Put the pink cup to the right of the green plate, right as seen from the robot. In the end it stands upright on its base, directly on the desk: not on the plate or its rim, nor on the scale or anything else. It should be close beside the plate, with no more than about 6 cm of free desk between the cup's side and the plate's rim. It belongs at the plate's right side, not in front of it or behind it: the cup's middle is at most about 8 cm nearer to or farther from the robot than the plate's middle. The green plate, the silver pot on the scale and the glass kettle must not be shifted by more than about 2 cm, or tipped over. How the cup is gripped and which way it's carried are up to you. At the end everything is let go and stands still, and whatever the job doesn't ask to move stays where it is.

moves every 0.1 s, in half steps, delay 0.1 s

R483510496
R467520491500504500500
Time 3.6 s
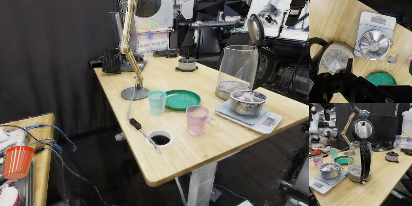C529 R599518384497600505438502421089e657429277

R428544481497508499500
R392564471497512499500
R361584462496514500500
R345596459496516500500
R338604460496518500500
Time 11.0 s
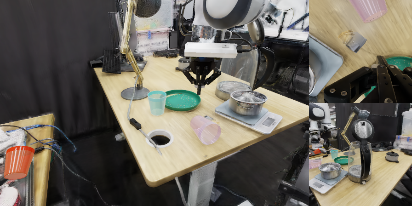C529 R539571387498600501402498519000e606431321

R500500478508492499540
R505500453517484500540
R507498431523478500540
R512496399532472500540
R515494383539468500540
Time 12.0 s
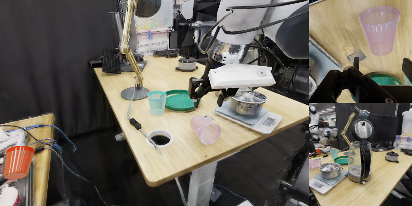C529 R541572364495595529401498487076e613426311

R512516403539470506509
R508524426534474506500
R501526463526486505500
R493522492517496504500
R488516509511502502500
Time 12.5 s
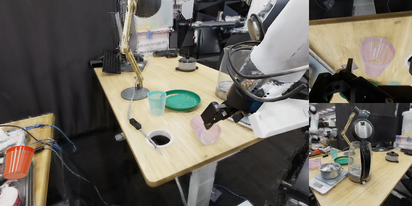C529 R545577346485589543405500468089e615425308

R487510516509504501500
R483504517509504501500
R481502516508502503500
R479500517508502503500
R481500516508502503500
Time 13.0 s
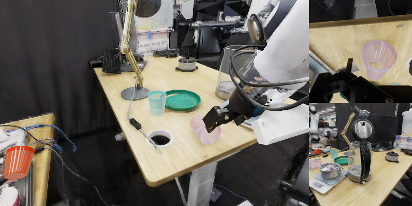C529 R546578346485588545405500469089e613426308

R482502514507502502500
R488504509
R493504505
hold
hold
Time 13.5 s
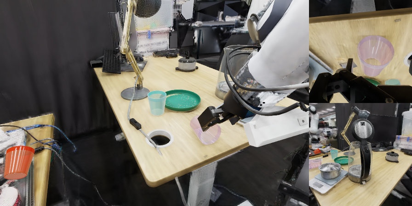C529 R543578347485587548405500469089e611427308

R504498500
R504496500
R504496500
R504496500
R504496499
R504496499
R503496497
R503496497
R503504501
R502512506
R499526515498502501500
R497542520
R493556526
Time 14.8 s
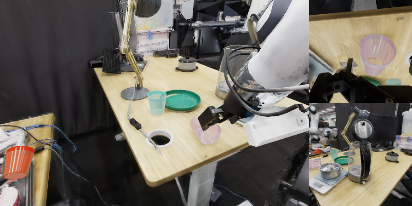C529 R544579349485586549405500469089e610427309

R486568529
R484570530494502500500
R483570528493502498500
R485560521493502498500
R484552515491502499500
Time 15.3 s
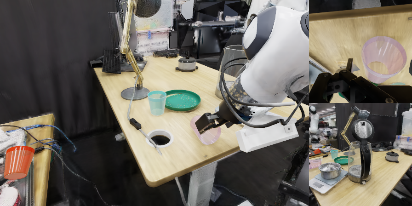C529 R543587354485585550405501469089e602431312

R486540508491502499500
R490532502492502501500
R492526501492502501500
R493522498492502501500
R495520498492502501460
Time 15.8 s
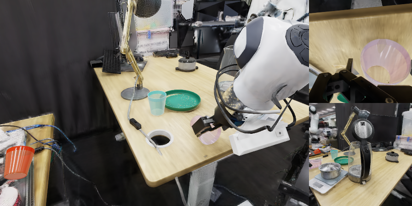C529 R542590356485585550405501470089e597434314

R495520498491502499460
R495520498491502499460
R496520500494502500460
R497506499496500500460
R499492496497500499460e514494509
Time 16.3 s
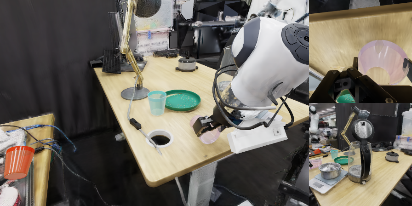C529 R541591356485586548404499470073e597434315

R500464496497500497460e540478497
R501436497
R503412503498490488490
R509394507495480482490
R519394516493474477490
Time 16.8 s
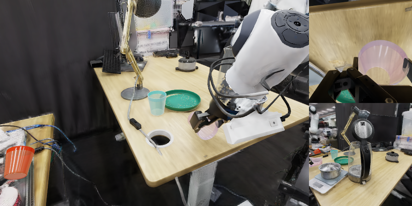C529 R539586357487588546405502469073e601432315

R529400525492470473490
R537418539490468469490
R540434547489464466490
R543454561486460458490
R547470572486456454490
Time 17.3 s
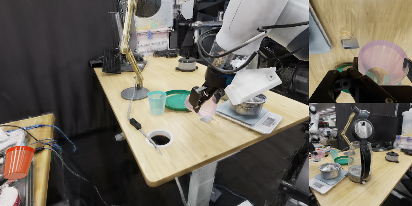C529 R539571366493592539413514452073e613427312

R546482585483448444490
R542490597481442439490
R537496608478436431490
R532504616474430427490
R527510618471428421490
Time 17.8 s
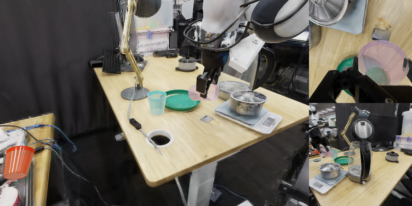C529 R547567384513594532442533426073e611428315

R523514620469428420490
R520514617469428420490
R515514616467430421490
R516512618468432422490
R515508623470432424490
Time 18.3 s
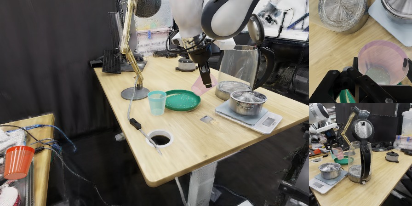C529 R553567408542585531498535406073e598437326

R516504625472436427490
R516502625475440430490
R517504620476448438490
R515506616478452444490
R515512599483466455490
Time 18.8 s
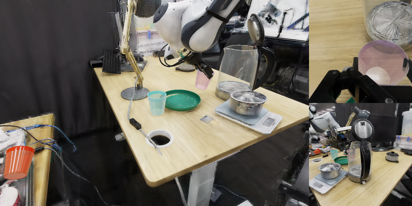C529 R557568433559569541545514412073e587451337

R511518584487478466490
R506524554491488478490
R501526530494494485490
R497516510496498489490
R495504498495498491490
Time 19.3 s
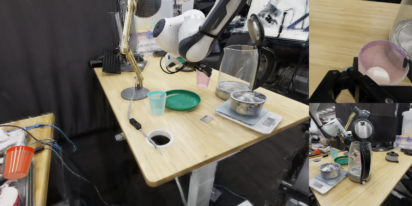C529 R560574447563563546557503418073e583461344

R495494493495500493490
R496490491495500493490
R500490489495500493490
R501492487495500493490
R501494487496500495490
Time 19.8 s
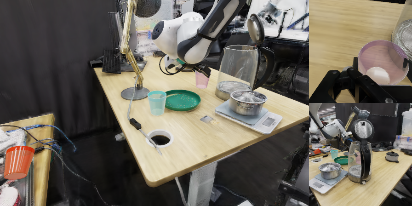C529 R559574448563562546558501418073e582463345

R497496486
R496498489
R496498491
R500500494
R500500496
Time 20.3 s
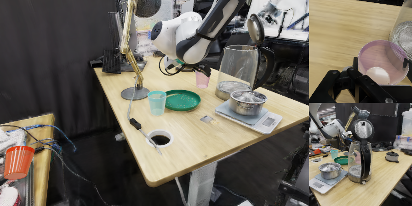C529 R559574447565561546558499419073e582463345

hold
hold
hold
hold
hold
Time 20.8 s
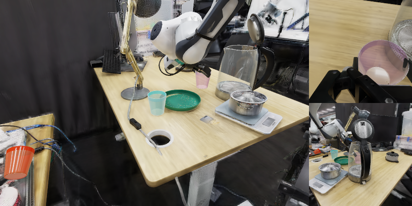C529 R559574446565561545558499418073e582463345

R495508498
R490518495
R487530494
R485542495
R486548497
R486548501
R486542503
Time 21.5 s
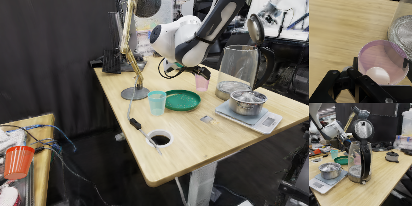C529 R558577445565562544558497419073e581464345

R487534505
R487526505
R489520504505502502490
R489516504506502504490
R489514504506502504490
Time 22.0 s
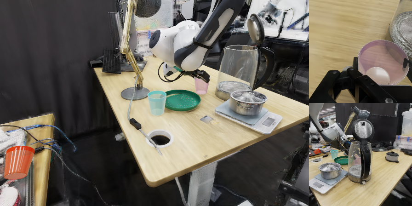C529 R558581445565561544558496419073e580467346

R491512504506502504516
R491510504505502502516
R493508503503502503516
R493502503503500501510
R494490502
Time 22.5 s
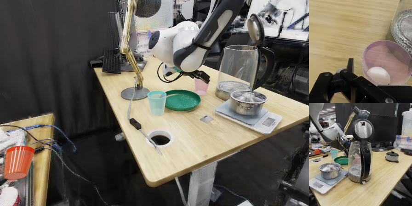C529 R557581445565561545558498418088e580467346

R496480501
R498460501
R501440497
R492414484
R480398469
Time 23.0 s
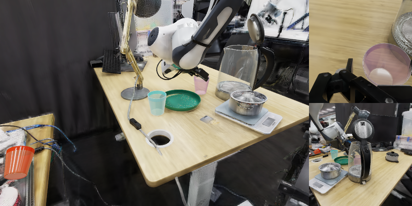C529 R556577446565561545557500418089e580466345

R463400448
R451408433
R458430435
R468448444
R488470464
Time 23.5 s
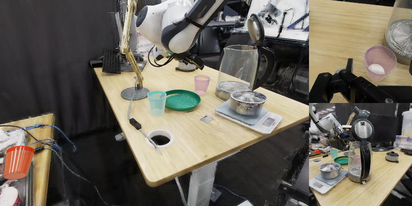C529 R547561439565561546557501418089e581459340

R504484481
R512492491
R515494494
R515494494
R513494495
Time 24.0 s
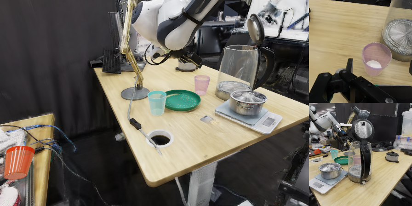C529 R545559436565561546557501418089e580458338

R513494495
R511496496
R507496497
R503498497
hold
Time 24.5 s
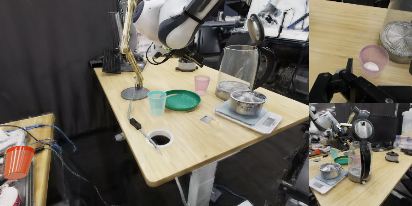C529 R546558436565561545557499418089e581457338

hold
R497502499
R496504501
hold
hold
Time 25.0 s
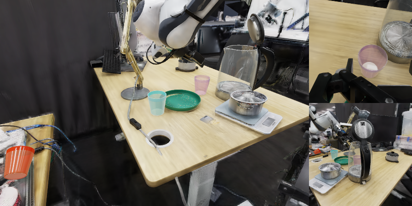C529 R546558435565561545558499418089e581457338

hold
hold
hold
hold
hold
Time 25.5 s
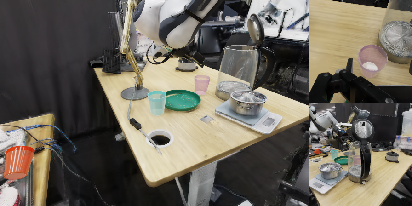C529 R547558435565561545558499418089e582457338

hold
hold
hold
hold
hold
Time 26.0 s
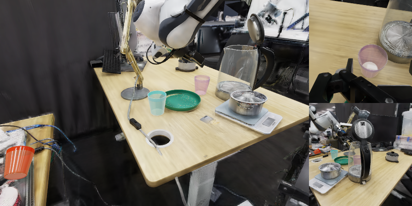C529 R546558435565561545558499418089e582457338

done
